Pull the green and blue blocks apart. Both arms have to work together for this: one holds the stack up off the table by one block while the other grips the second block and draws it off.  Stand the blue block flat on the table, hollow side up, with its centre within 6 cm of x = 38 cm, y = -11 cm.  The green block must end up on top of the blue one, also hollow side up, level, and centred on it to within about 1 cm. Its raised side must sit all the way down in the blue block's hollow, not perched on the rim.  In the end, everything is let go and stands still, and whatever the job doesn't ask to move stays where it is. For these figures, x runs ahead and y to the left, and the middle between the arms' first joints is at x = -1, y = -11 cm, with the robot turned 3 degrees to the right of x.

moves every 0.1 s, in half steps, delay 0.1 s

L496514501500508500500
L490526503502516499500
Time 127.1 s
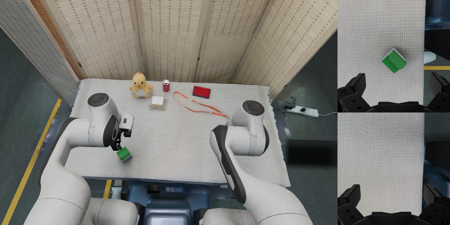C561 R570718324501600499494500400085e563632206 L445719329503600496495497400085e438633213

L482554503502532499500
L474578504502544499500
L468596504501552502500
L468606506501554502500
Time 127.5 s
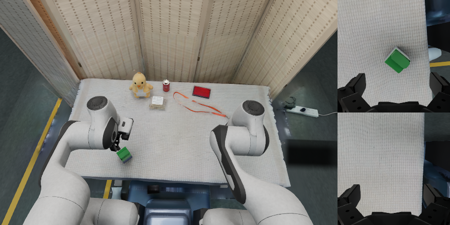C561 R570718324501600499494500400085e563632206 L442726329503600499478500402085e437632214

L473606506499556503500
L475606508499558503500
L477604507499558504500
L481600506499554504500
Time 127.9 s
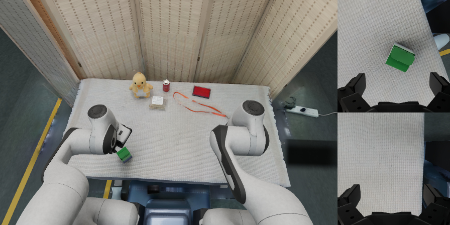C561 R570718324501600499494500400085e563632206 L438738330502600500456501410085e435630219

L486578502499542503500
L490568501499536503500
L490558503499534503500
L492554502499532503500
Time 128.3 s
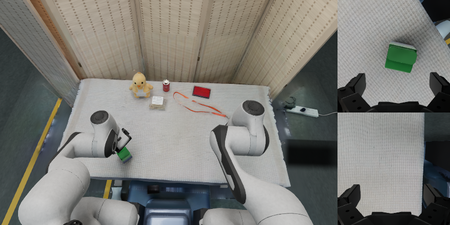C561 R570718324501600499494500400085e563632206 L436749331502600500437501422085e434627228

L492550502499528503500
L494544500499524503500
L494540500499520503500
L496536499499518503500
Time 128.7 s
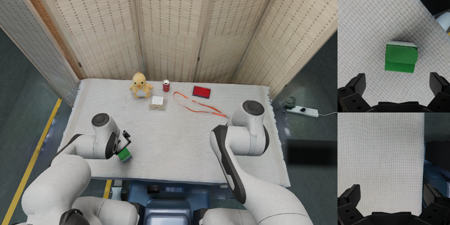C561 R570718324501600499494500400085e563632206 L436754331502600501430502428085e433626232

L497534499499518503500
L497534499499518503500
L497534499497516503500
L497528499497512503500
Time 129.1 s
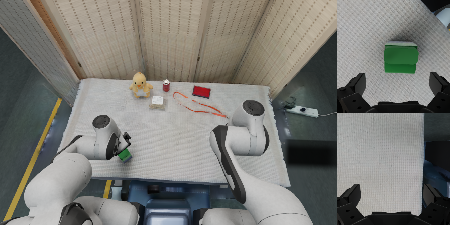C561 R570718324501600499494500400085e563632206 L435757331502600501426502433085e433626235

L497524499497510503500
L496518499499508503500
L496516499499508503500
L496514499499506503500
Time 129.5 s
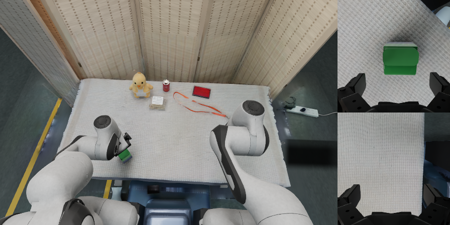C561 R570718324501600499494500400085e563632206 L435758331501600501424501434085e433625237

L497514499499506503500
L497512499
L499510498
L499506498
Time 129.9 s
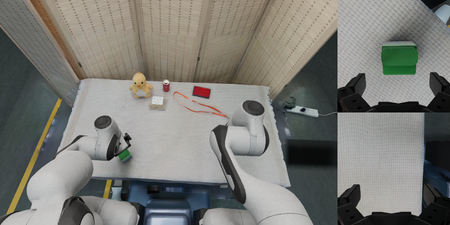C561 R570718324501600499494500400085e563632206 L435760331500600500423500436085e433625238

hold
hold
hold
hold
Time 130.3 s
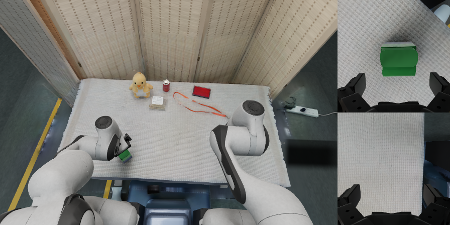C561 R570718324501600499494500400085e563632206 L435760331500600500423500437085e433625240

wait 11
L501526504
L500558506
L500572506
L501588502
L500588500494500500500
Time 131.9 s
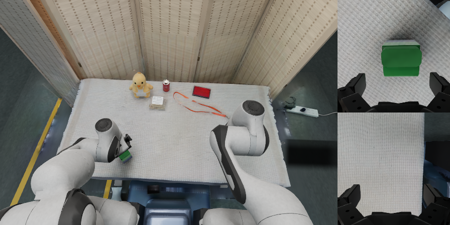C561 R570718324501600499494500400085e563632206 L435764332500600503423502436085e434625244

L501582502494500500500
L503570501494500500500
L503560501
L501546504
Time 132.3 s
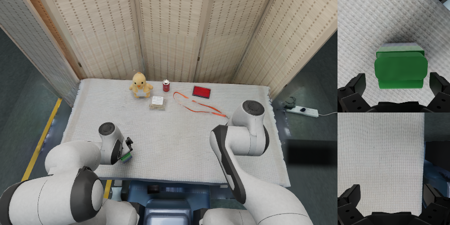C561 R570718324501600499494500400085e563632206 L435775331500600502422501437085e436625257

L502536506
L500528506
L501520502
L501516496
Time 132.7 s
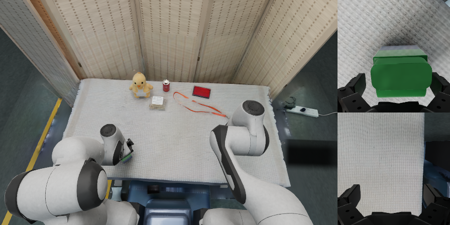C561 R570718324501600499494500400085e563632206 L435778331500600501422501438085e437625261

L501512491
L501512489
L501510489
L501508489
L501506491497496499460
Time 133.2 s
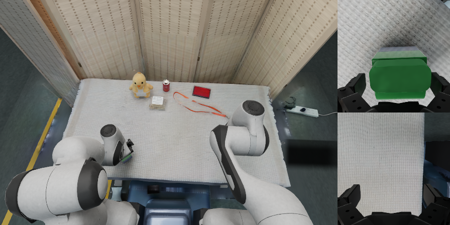C561 R570718324501600499494500400085e563632206 L435778331500600501422500438085e437625261

L500506494497496499460
L500506494497496499460
L500506494497496499460
L502506493497496499460
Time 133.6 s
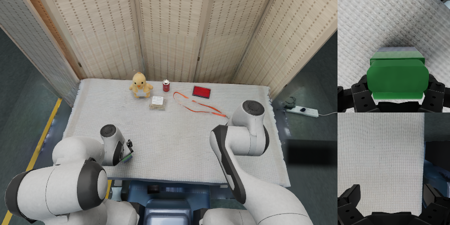C561 R570718324501600499494500400085e563632206 L435778330500600501422500438060e437625261

L502506493497498499460
L502506493497498499460
L502506493
L502506493
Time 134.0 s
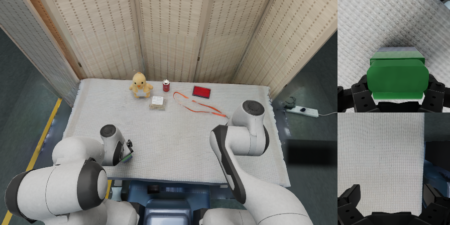C561 R570718324501600499494500400085e563632206 L435778330500600501422501437060e437625261

L502506493
L502506493
L502506493
L502506493
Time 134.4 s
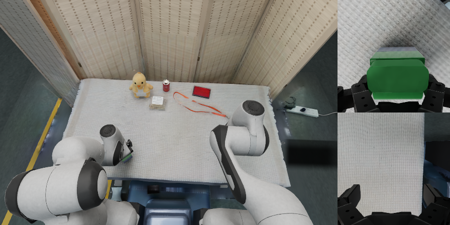C561 R570718324501600499494500400085e563632206 L435778330500600501423501436060e437625261

L502506493
L502506493
L502506493
L502506493
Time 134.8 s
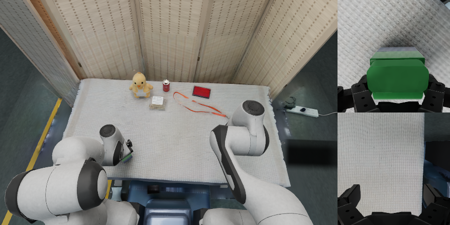C561 R570718324501600499494500400085e563632206 L435778330501600501423501436060e436625261

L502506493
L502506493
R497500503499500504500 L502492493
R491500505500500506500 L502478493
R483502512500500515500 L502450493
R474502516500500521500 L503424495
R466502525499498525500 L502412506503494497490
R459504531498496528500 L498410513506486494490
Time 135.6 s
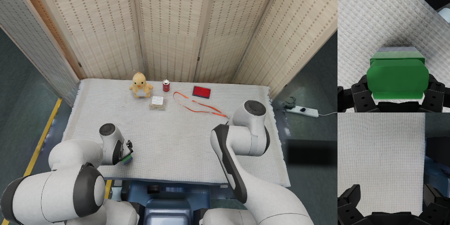C561 R567718324496600501493500400085e564631207 L436774328502600497423500437060e435625254

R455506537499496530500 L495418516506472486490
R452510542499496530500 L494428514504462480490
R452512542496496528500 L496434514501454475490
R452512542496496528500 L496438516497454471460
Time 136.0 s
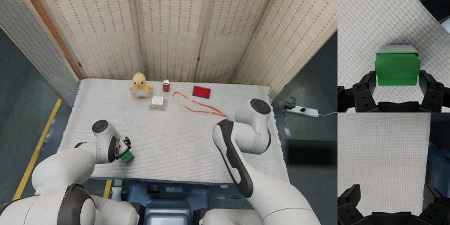C561 R561718328483599501494500400085e566630210 L437765328512599498433507426047e432625243

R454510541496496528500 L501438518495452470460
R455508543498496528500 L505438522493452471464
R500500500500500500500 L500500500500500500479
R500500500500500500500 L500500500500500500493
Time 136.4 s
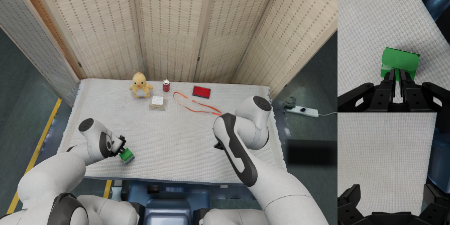C561 R556718331473596501494499400085e568629214 L437760329525597499448512415004e429626238

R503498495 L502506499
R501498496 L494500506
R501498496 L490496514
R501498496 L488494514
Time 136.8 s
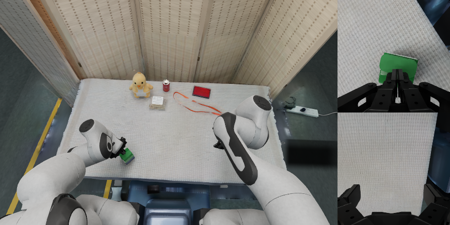C561 R556718332473596501494499400085e568628214 L438761327526597497447512416002e429626238

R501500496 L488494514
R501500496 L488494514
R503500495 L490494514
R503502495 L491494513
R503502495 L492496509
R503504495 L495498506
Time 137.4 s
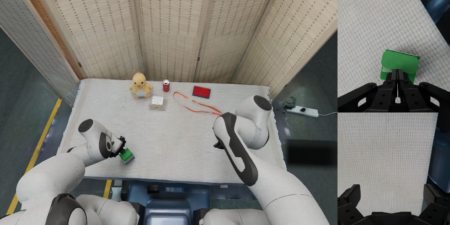C561 R556718332473596501494500400085e568628214 L437761328526597499448513416002e429626238

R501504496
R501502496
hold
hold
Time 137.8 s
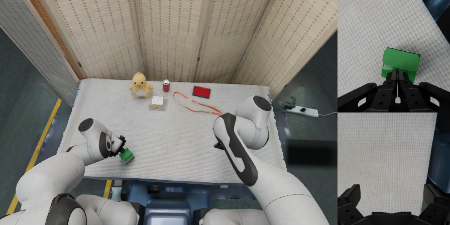C561 R556718331474597501494499400085e568629214 L437760329524597499448512416002e429626238

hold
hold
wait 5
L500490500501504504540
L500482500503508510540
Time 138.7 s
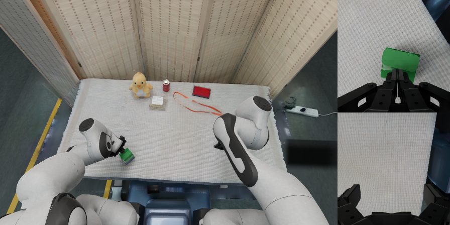C561 R556718331474597501494499400085e568629214 L437761329524597498447512416002e429626238

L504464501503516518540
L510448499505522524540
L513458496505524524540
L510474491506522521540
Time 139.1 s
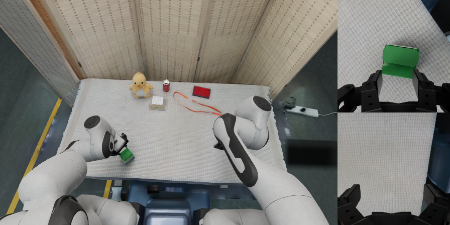C561 R556718331474597501494499400085e568629214 L438758330513599498438506422055e430626237

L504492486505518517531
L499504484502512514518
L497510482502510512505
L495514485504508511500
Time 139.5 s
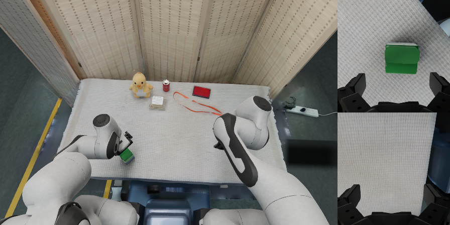C561 R556718331474597501494499400085e568629214 L439757330504600498431502428085e432626235

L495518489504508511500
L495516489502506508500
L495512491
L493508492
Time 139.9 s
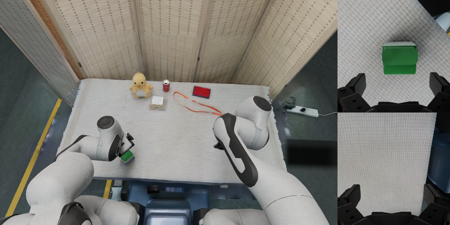C561 R556718331474597501494499400085e568629214 L439759329501600499428500430085e433626236

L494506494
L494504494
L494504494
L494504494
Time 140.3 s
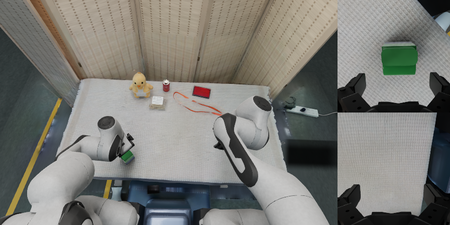C561 R556718331474597501494499400085e568629214 L439759329500600499428500430085e433625236

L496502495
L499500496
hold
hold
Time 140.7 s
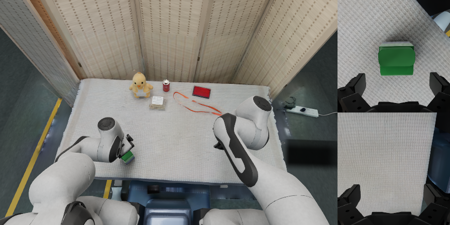C561 R556718331474597501494499400085e568629214 L438760329500600499428499430085e434625236

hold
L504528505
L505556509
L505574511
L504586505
